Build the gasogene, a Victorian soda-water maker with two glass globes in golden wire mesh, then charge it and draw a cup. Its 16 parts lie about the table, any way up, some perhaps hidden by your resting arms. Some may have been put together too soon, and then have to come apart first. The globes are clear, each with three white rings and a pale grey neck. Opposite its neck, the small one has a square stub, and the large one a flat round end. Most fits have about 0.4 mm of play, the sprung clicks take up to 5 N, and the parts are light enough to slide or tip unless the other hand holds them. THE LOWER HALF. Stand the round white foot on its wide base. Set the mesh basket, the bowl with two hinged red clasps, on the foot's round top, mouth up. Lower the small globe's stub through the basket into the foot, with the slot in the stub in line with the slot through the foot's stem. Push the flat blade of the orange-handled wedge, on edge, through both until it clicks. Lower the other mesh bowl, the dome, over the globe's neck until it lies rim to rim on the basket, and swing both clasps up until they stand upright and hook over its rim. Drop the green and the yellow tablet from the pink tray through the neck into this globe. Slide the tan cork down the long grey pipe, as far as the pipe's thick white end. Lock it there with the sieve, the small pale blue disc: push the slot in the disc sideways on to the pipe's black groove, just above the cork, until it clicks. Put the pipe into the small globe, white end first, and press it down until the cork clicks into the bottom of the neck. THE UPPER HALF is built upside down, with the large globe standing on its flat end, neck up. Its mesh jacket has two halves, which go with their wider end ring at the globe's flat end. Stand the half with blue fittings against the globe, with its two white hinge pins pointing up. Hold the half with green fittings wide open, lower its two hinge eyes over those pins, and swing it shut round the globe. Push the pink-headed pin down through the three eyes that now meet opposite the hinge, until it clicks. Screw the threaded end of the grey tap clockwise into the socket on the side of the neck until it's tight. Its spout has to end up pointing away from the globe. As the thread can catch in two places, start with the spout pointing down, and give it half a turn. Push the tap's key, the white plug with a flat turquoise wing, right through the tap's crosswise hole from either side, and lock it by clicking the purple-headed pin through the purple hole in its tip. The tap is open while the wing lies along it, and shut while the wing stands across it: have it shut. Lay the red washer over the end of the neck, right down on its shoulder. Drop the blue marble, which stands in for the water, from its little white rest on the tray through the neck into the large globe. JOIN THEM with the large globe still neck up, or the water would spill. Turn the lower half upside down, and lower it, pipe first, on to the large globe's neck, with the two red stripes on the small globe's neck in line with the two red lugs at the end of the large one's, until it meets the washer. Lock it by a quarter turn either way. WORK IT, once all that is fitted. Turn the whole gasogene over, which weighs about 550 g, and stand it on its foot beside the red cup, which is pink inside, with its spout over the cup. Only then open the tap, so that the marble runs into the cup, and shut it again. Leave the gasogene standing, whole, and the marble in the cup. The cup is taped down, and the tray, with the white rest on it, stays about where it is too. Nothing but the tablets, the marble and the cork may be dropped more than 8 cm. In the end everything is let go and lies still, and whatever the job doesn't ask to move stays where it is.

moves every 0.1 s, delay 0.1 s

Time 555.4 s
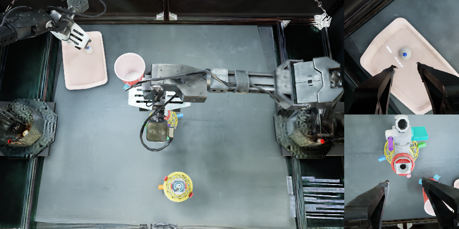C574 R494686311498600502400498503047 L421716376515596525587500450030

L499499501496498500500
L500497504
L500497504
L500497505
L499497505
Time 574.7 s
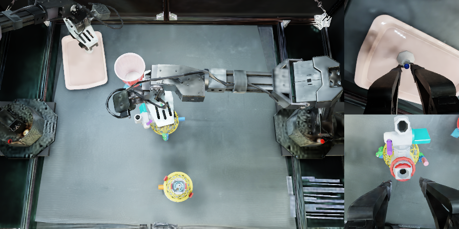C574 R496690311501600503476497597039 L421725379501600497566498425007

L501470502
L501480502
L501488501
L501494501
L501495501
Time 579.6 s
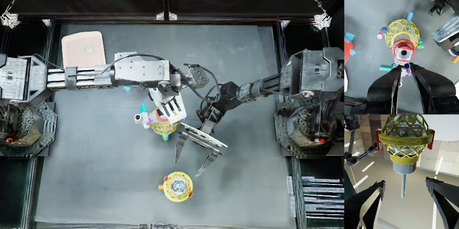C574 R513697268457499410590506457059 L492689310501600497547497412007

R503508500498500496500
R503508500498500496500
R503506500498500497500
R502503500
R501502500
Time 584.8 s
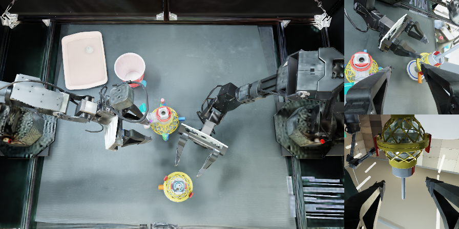C574 R513699268456499410590501456059 L485681290586549485506461408041

L488507493504500489500
L494508499503496497500
L482519510507489497500
L470529521512484494500
L462538532516481498500
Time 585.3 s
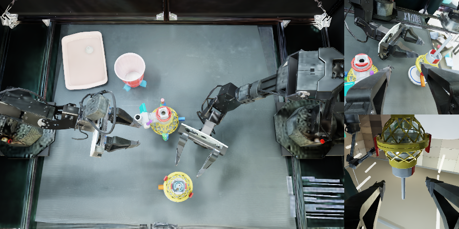C574 R513699268456499410590501456059 L477684291594532493502473404041

L463542538518482503500
L475540533514486506500
L485537526511490506500
L495531514508495505500
L501525505505499504500
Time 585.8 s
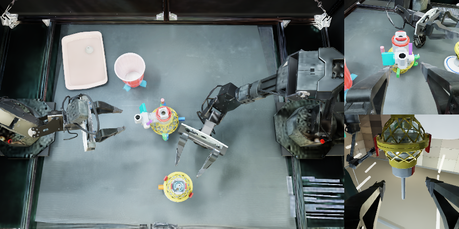C574 R513699268456499410590501456059 L467696305592534519523492403041

L502518500503500504500
L501513500502500503500
L501510500501500503500
L500510500501500503500
L500509501501500503500
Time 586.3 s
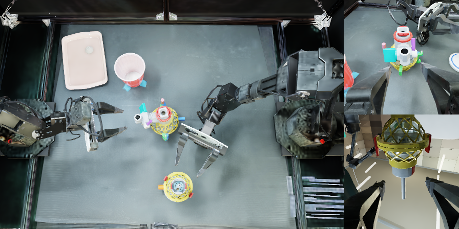C574 R513699268456499410590501456059 L467698305592534519522493403041

L500509500
L500507501
L500504500
L500502501
L500501500
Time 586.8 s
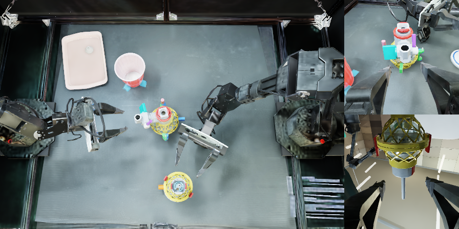C574 R513699268456499410590501456059 L467700305591536519522494403041

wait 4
L503501500
L506503501
L512505503501499499500
L516504504
L514501502
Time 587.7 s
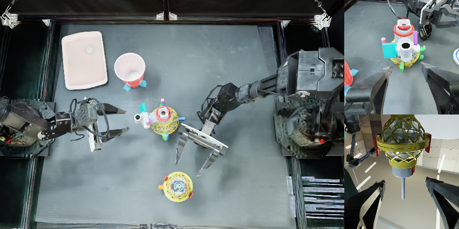C574 R513699268456499410590501456059 L469703305591537519523495403041

L513500501
L513499501
L513499502
L511497501
L510497501
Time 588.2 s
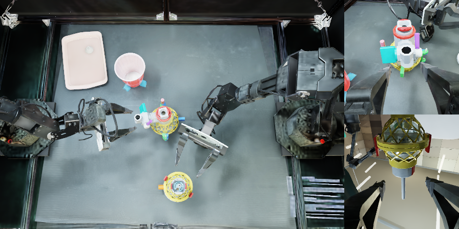C574 R513699268456499410590501456059 L473705306591537520523496403041

L510498501
L511497502
L509497502
L508496501
L506495500
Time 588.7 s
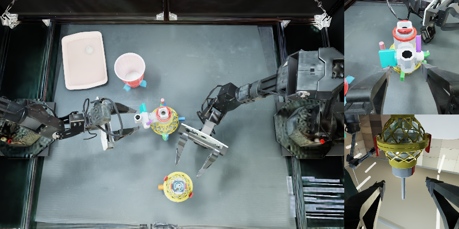C574 R513699268456499410590501456059 L476706307591537520523496403041

L505494500
L504495500
L504495500
L503495500
L502495500
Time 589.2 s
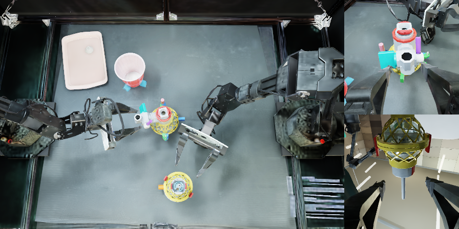C574 R513699268456499410590501456059 L477706307591536520523496403041

L502497500
L501498500
hold
hold
hold
L500499500500500500460
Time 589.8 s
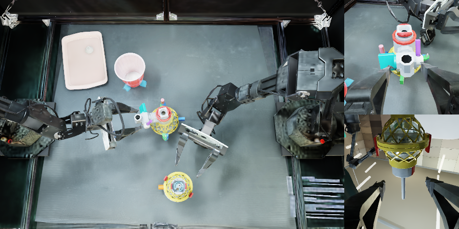C574 R513699268456499410590501456059 L477705307591536520523496403041

L500499500500500500460
L500499500499499500474
L500499500500500500480
L500499499500500500480
L500500499500500500480
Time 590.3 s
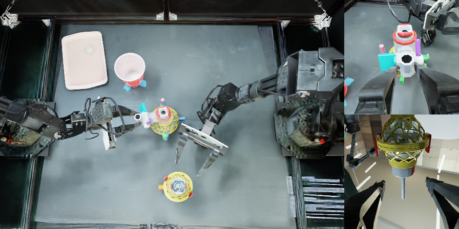C574 R513699268456499410590501456059 L477705307591536521524495403021

hold
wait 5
R498500497
R497500494
R493500488501501500500
R491500482
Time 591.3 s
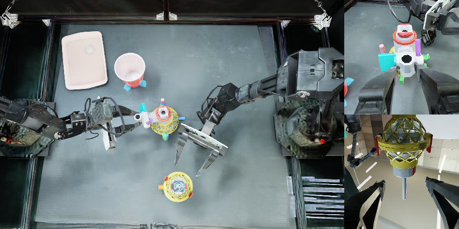C574 R512699267455499411589501455059 L477705307591536521524495403021

R493500484
R492498486
R491499489
R491498489
R493498490
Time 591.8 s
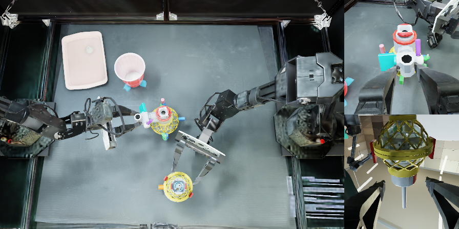C574 R510700262455500411589501455059 L477705307591536521524495403021

R493498490
R493498491
R493498490
R494497492
R495498493
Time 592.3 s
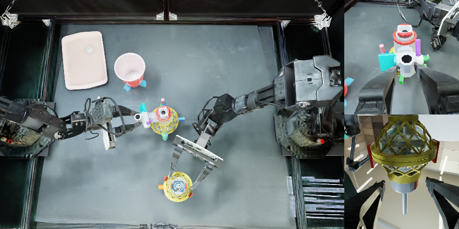C574 R509700259455500411589501455059 L477705307591536521524495403021

R494498494
R495498495
R496497496
R497497497
R497497497
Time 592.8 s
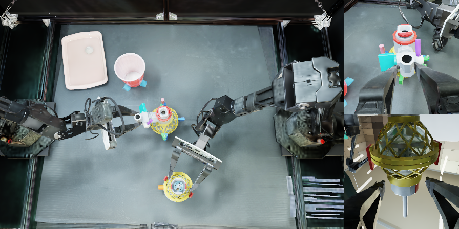C574 R508700258455500411589500455059 L477705307591536521524495403021

R497497497
R497497497
R498498498
R499499498
hold
hold
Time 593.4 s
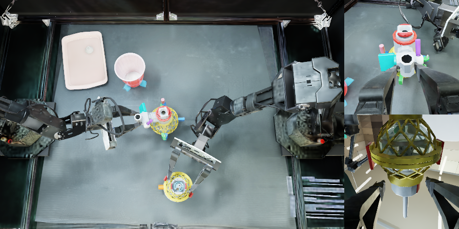C574 R507699258455499411589501455059 L477705307591536521524495403021

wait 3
R500500500500501500482
R500500501500501500482
R500500500500500500489
hold
hold
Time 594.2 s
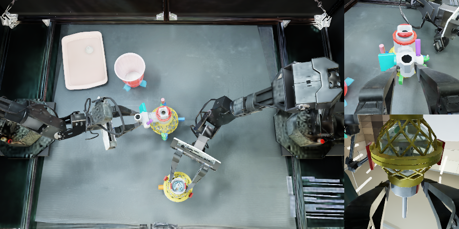C574 R507699258455499411589501455044 L477705307591536521524495403021

hold
R501500500500500500494
R501500501500500500494
R501500500500500500494
R501500500500500500504
hold
R500500501500501500490
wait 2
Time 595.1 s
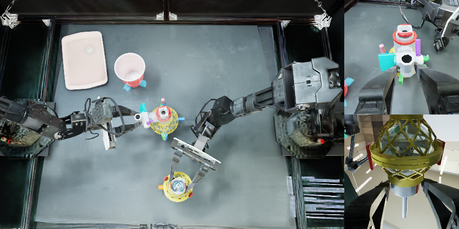C574 R507699258455499411589501455044 L477705307591536521524495403021

hold
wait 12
R500497500
R500496500
R500489500
R500482500
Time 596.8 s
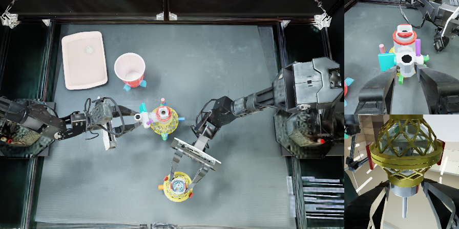C574 R507699258454500411589501454044 L477705307591536521524495403021

R500472500
R500466500
R500470500
R500475500
R499484500
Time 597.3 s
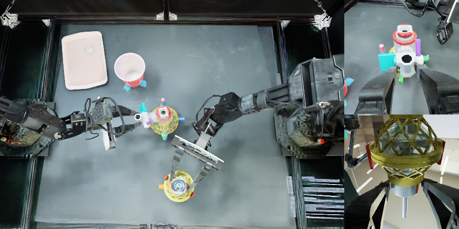C574 R508689258454501411589501454044 L477705307591536521524495403021

R499490500
R500493499
R499493500
R499493500
R499493500
R499494500
R499495500
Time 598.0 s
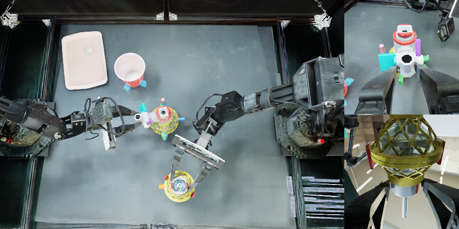C574 R508688257454500411589501454044 L477705307591536521524495403021

R499496500
R498497500
R498498500
R498498500
hold
hold
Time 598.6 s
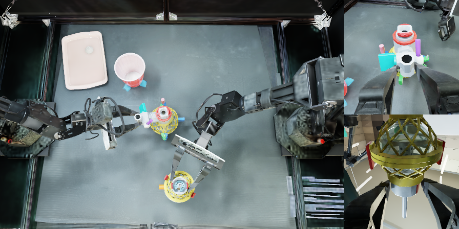C574 R508687257455500411589501455044 L477705307591536521524495403021

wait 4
R503497499504500503490
R506493499507501505490
R513487497515502510490
R519485496520503514490
R521484495524504517490
